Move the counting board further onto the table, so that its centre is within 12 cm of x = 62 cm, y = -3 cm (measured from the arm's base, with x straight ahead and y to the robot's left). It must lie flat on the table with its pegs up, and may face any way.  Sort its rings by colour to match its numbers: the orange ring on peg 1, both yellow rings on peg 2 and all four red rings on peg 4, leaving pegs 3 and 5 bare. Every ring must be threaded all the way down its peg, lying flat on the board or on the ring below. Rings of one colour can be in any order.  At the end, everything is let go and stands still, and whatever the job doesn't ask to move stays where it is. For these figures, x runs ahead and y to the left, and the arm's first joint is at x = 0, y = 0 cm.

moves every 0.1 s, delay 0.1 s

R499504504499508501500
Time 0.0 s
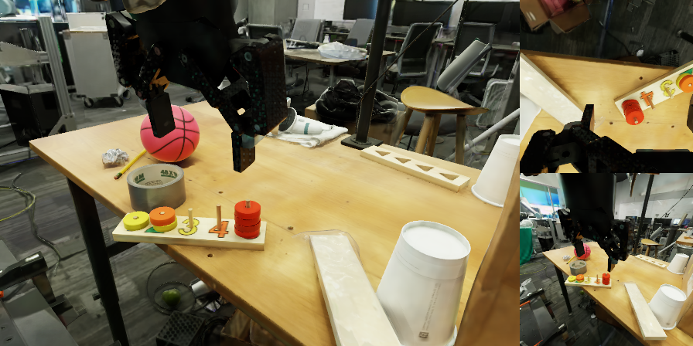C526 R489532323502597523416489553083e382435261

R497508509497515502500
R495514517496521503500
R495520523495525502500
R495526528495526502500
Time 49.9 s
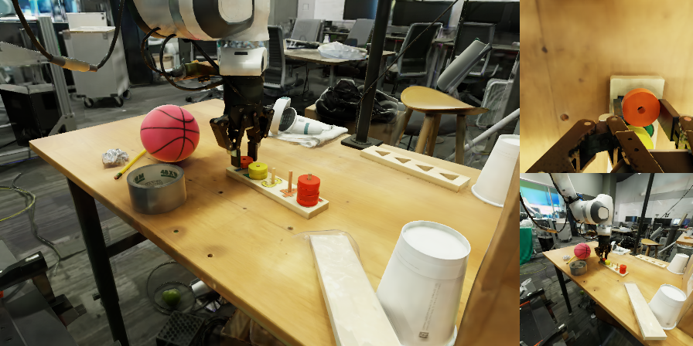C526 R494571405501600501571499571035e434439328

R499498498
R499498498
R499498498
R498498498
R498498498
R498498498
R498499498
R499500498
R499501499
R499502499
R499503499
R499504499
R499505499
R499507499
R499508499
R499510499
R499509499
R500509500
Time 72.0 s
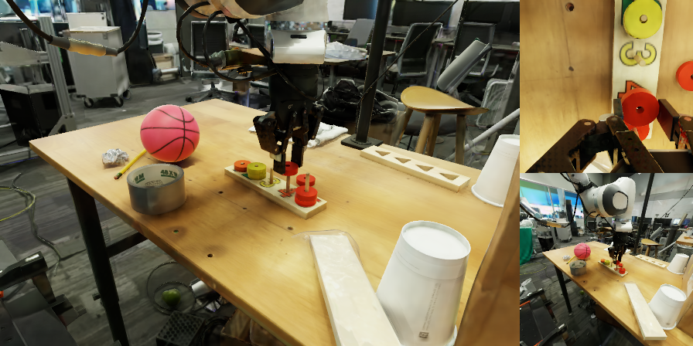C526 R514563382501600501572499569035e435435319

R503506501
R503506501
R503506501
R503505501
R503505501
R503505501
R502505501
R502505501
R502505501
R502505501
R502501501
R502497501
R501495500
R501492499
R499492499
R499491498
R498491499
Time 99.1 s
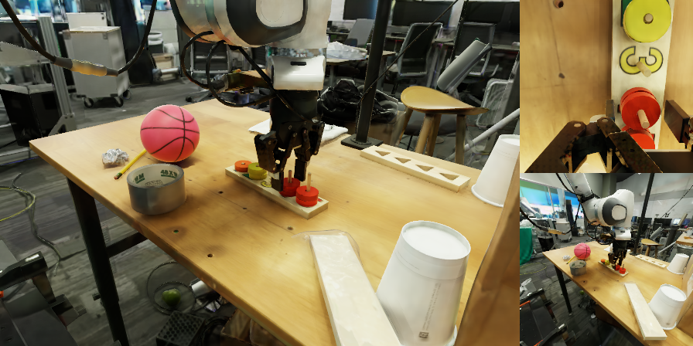C526 R514571382501600501572499569048e437438323

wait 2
R505499495499500500522
R511497489499500500522
R516498485499500500511
R517499483
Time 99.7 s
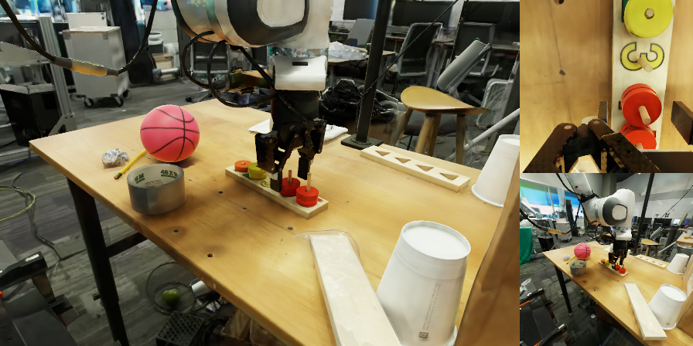C526 R515571381501600501573499569064e438438322

R516500485499500500495
R514500488
R512501491
R509501495
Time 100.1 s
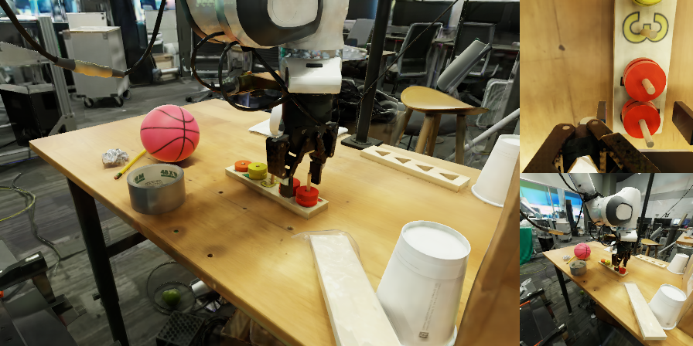C526 R519571376501600501573498569062e439438321

R507504497
R506507498
R506509499
R507511498
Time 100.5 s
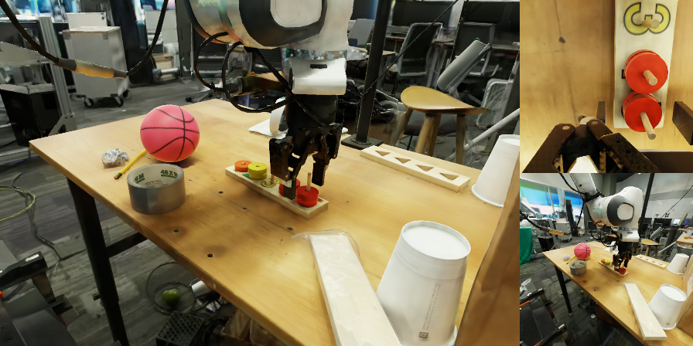C526 R520571375501600501573498569062e439438321

R506511499
R507510499
R507508500
R507507501
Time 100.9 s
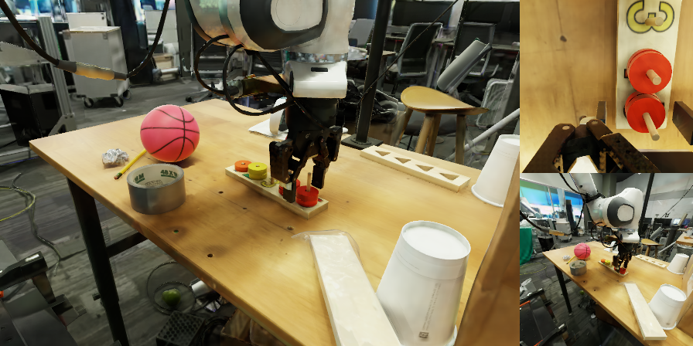C526 R520572375500600501573499569062e439438321

R507507501
R507507501
R507506501
R506505502
R504502504
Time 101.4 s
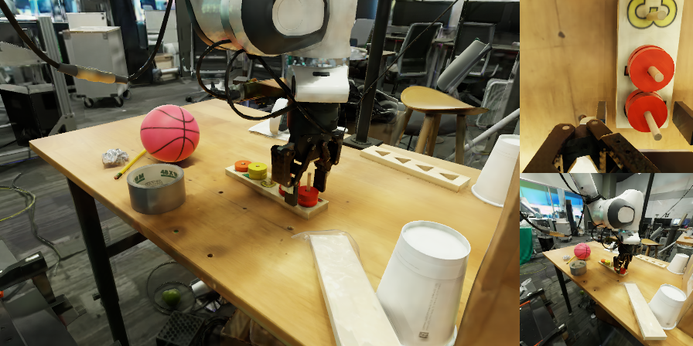C526 R521573374501600501573499569062e440438322

R502500504
R500499503
hold
hold
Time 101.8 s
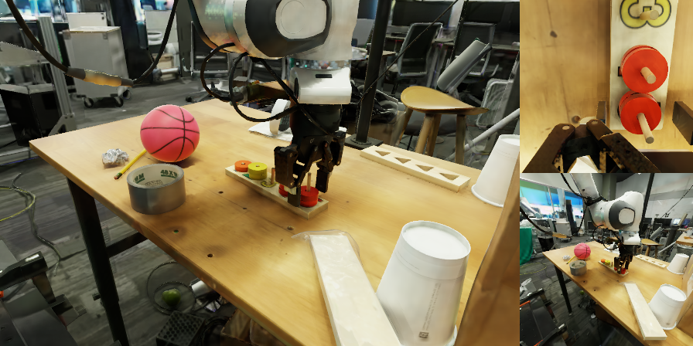C526 R522574375501600500572499569062e441439323

hold
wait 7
R498499499500500501460
R498499499500500501460
R499499499500500501460
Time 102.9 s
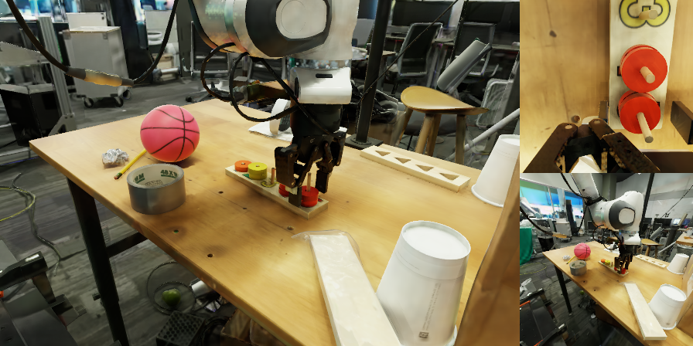C526 R522573375501600500573499569054e441439323

R499499499500499501460
R499499499500499500460
R499499499500499500464
R500499499500499500464
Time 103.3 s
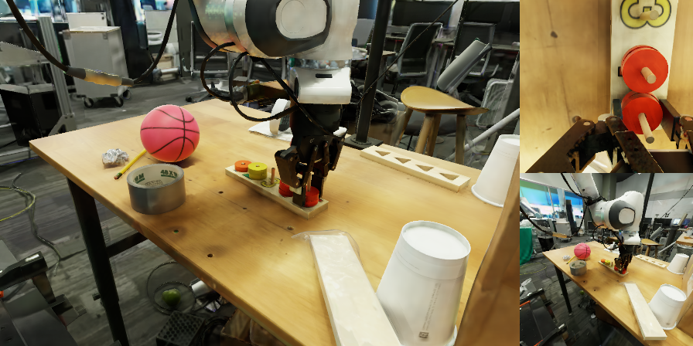C526 R522573375501600500573499569036e441439323

R500499499500499500464
hold
hold
hold
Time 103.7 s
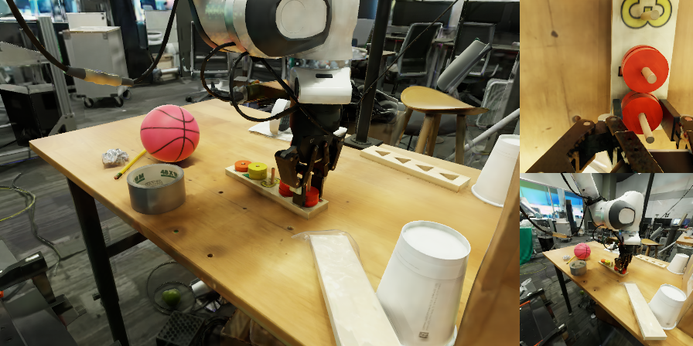C526 R522573375501600500572499569036e441439323

hold
R498494499
R496490498500500501490
R496482498
R497476499
R498473499
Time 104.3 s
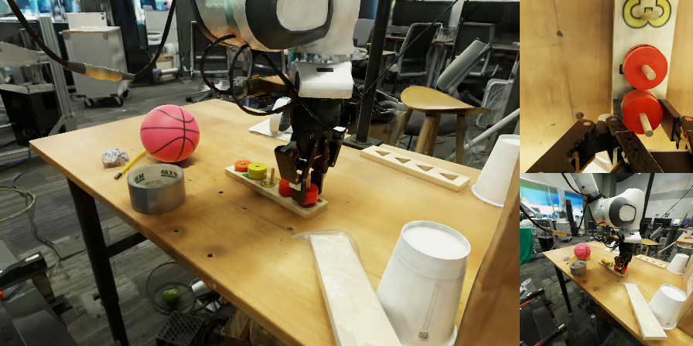C526 R521571375500600500572500569036e440438321

R499471499
R500472499
R501472498
R502473498
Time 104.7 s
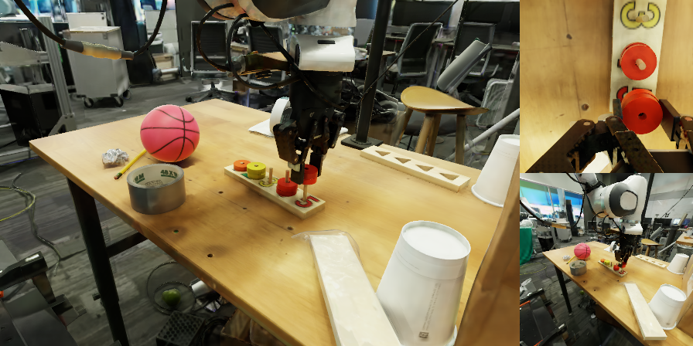C526 R520563375499600502572500569036e436435318

R503473498
R497482504
R491491510
R492498510
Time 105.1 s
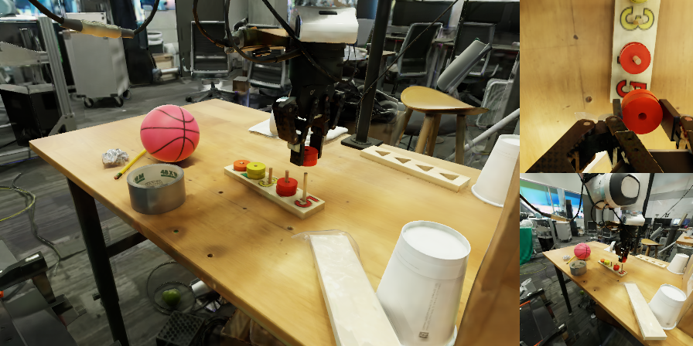C526 R519555375499600502572499570036e433433315

R491506512498501498490
R491511511498502498490
R492513511498502498490
R494514510498502497490
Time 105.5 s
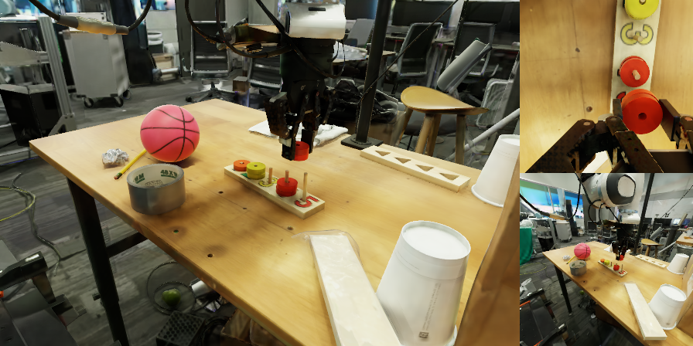C526 R516555378498600502571500570036e432433316

R497514510499502497490
R500513509499502497490
R503515508499502496490
R504516507499502496490
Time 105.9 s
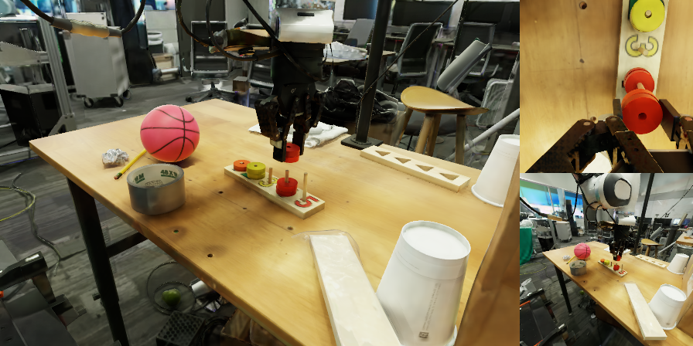C526 R513557380497600501571501571036e432433316

R504518507500502496490
R505517507500502496490
R505514506500502497490
R505511506500502497490
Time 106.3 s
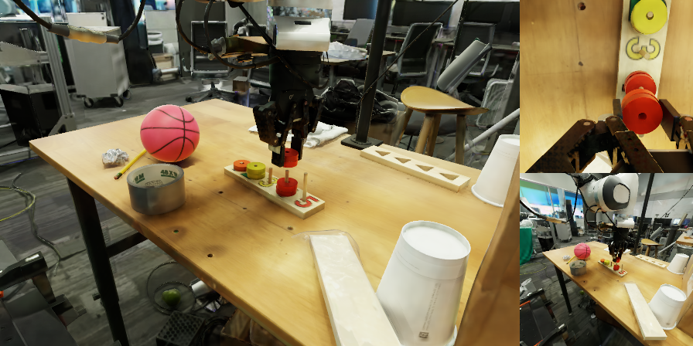C526 R513559380498600501571501571036e433433317

R505509507500502497490
R506508507500502497490
R506508507500502497490
R505507506500502497490
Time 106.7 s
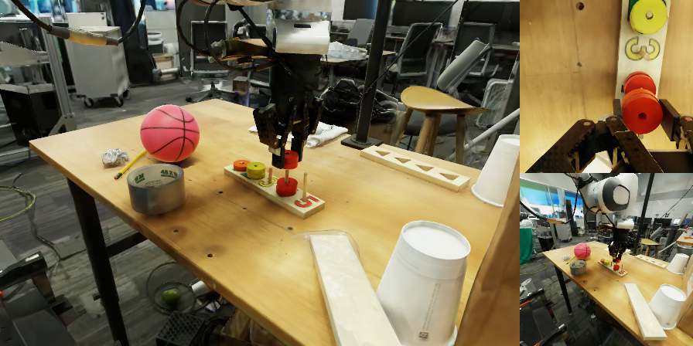C526 R513560381498600501571500570036e433434318

R504506504
R503503502
hold
R502498499
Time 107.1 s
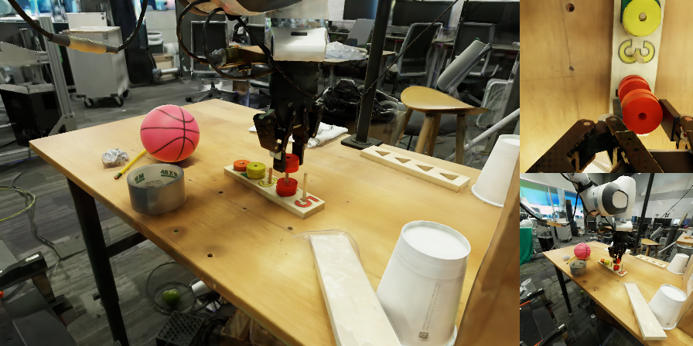C526 R514562382501600501572499569036e434435319

R501497499
R501497499
R501497499
R501498499
R500498498
R499499498
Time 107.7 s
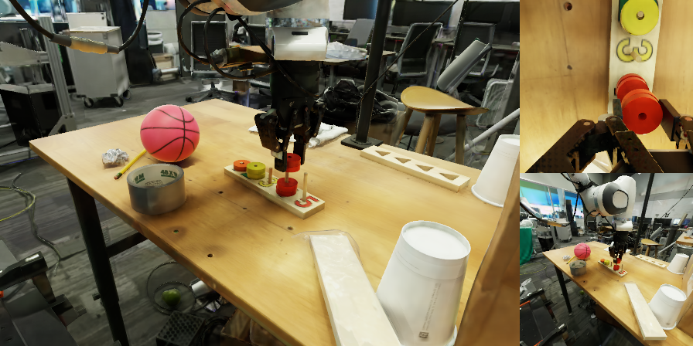C526 R514562382501600501572498569036e434435319

R499499499
R498499499
R498499499
R497501501
R495503502
R495503503
R496503502
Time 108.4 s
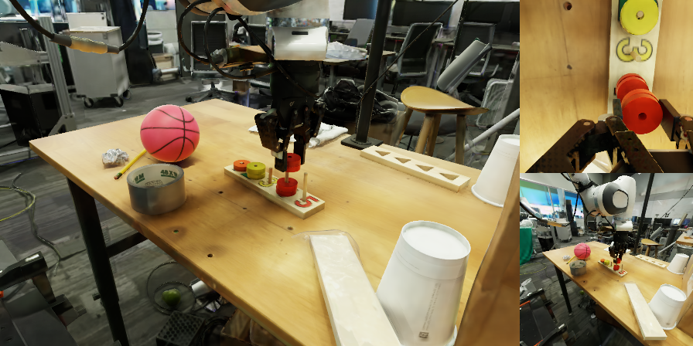C526 R514562382501600501572498569036e434435319

R497503501
R497503500
R498503499
R498503499
R498503500
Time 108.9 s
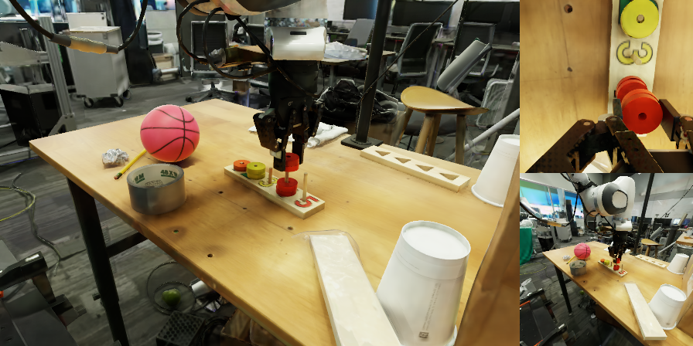C526 R514562383501600501572499569036e434435319

R499502500
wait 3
R500501501
R500502501
R501503501
R501504501
R501505502
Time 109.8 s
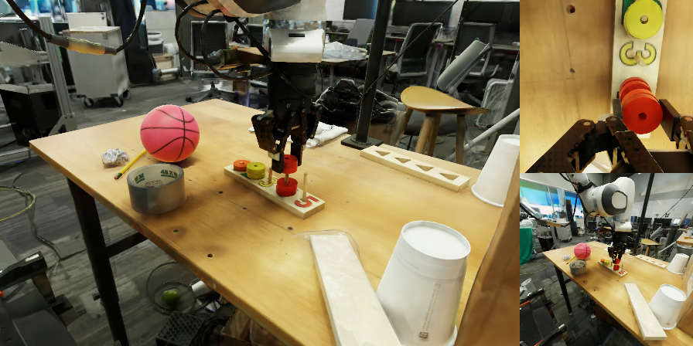C526 R513563382501600501572499569036e434435320

R501505502
R501505502
R501505502
R501505502
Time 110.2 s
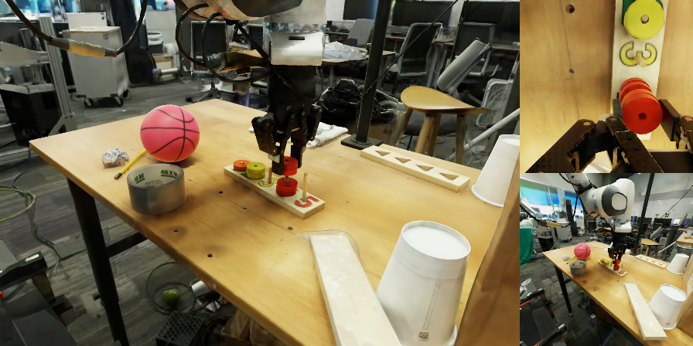C526 R513564382501600500572499569036e434435320

R500504501
R501503502
R501501502
R501501502
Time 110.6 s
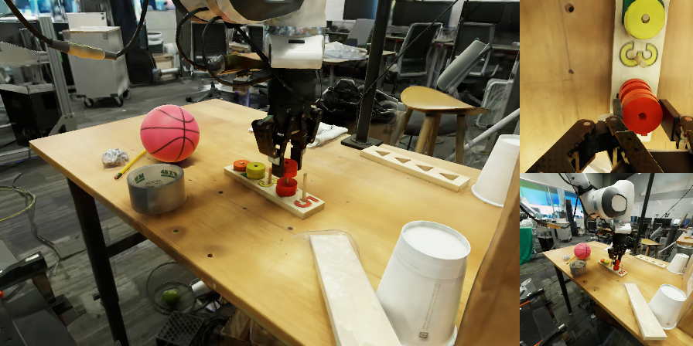C526 R513564382501600500572499569036e434435320

R501501502
hold
hold
hold
hold
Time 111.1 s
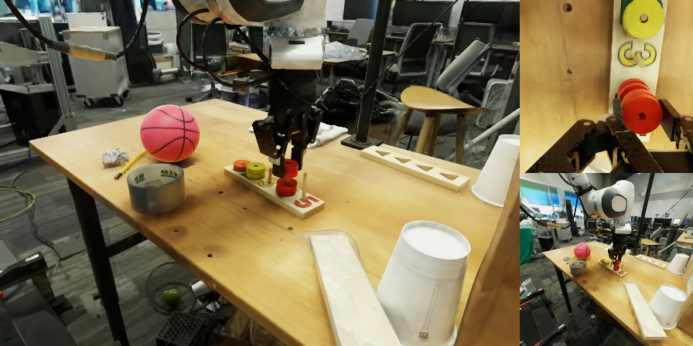C526 R513565382501600501572499569036e434435320

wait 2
R499502501
R499505500
R500508500
R500510500
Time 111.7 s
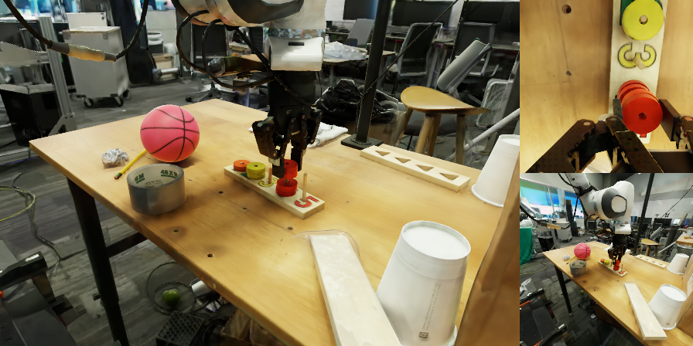C526 R513565383501600501572499569036e435436321

R500511500
R500508500
R500505500500499500514
R500502499500499500512
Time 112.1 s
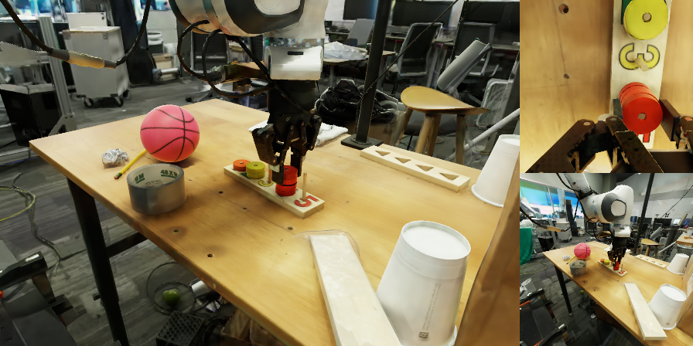C526 R513568383501600501573499569036e436437322

R500500499500499500513
R500500499500499500506
hold
hold
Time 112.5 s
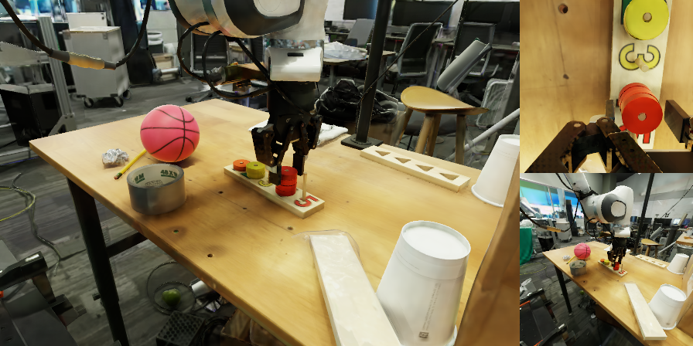C526 R513568383501600501573499569048e436437322

hold
hold
hold
hold
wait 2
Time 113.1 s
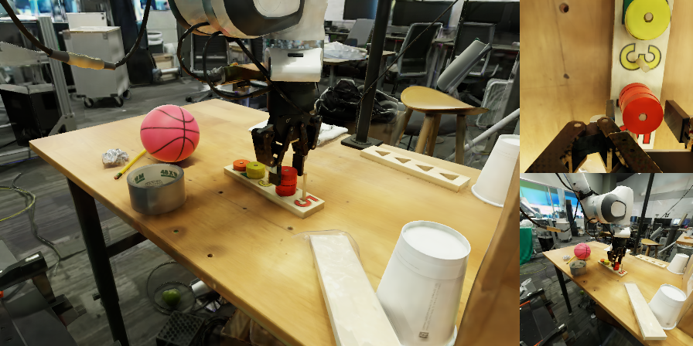C526 R513568383501600501572499569048e436437322

hold
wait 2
R499489498499500501525
R497480497499500501525
R496461499499500501525
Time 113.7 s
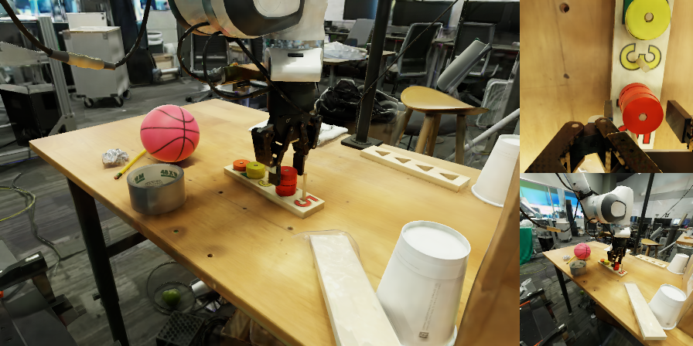C526 R513568383501600501572499569055e435436322

R493444501499500502517
R486435508498500502511
R480433515
R477444517497501501506
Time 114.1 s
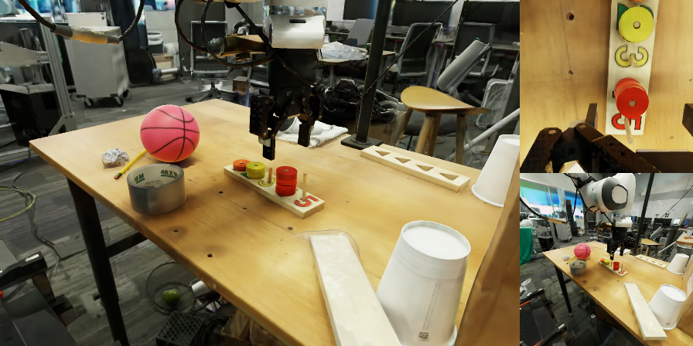C526 R512556385500600502572498570078e432433318

R477456517497502500500
R484473509497502500500
R491485502496502500500
R497493496496502500500
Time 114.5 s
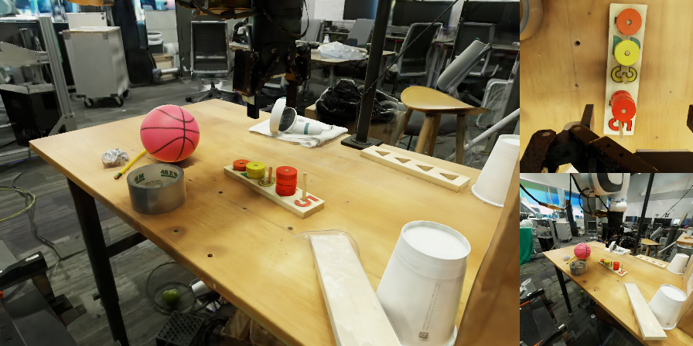C526 R507544391500600504571498570083e427431314

R499495495496502500500
R499495495496502500500
R499495495496502500500
R499495497497502500500
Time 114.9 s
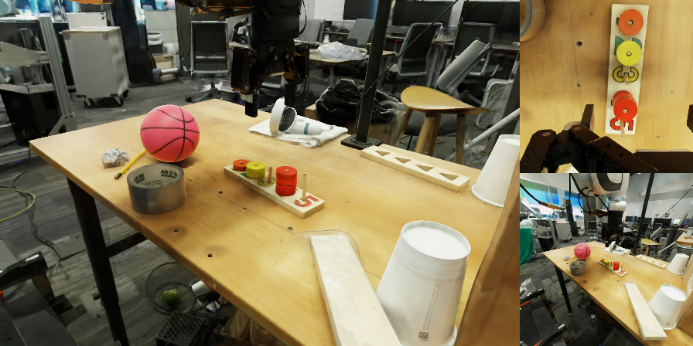C526 R506544391500600502571499570083e426430314

R499495499
R499497500
hold
hold
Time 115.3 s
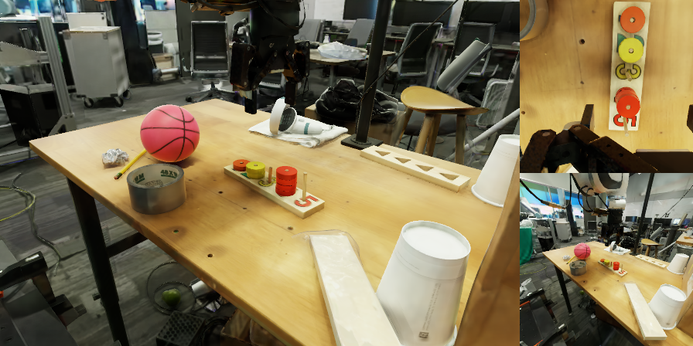C526 R506542390500600500572500569083e426430314

hold
hold
hold
hold
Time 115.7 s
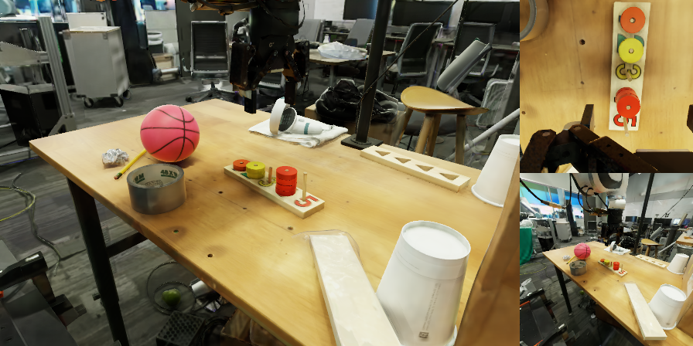C526 R506542390500600500572500569083e426430314

hold
hold
hold
hold
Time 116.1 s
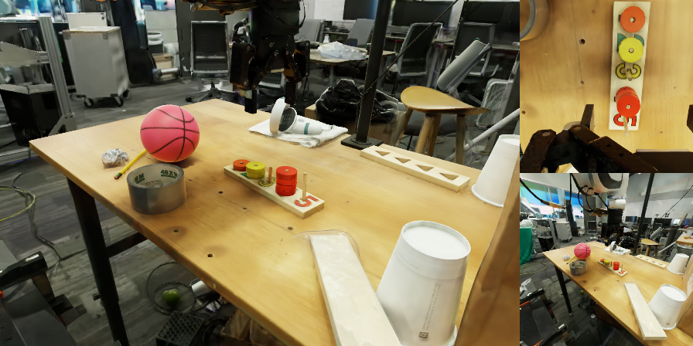C526 R506542390500600500572500569083e426430314

hold
hold
hold
hold
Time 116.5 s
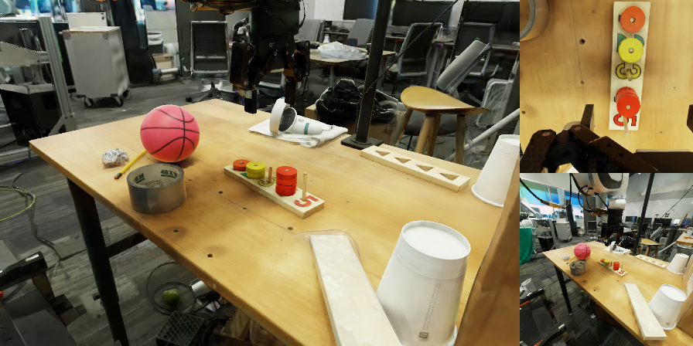C526 R506542390500600500572500569083e426430314

done
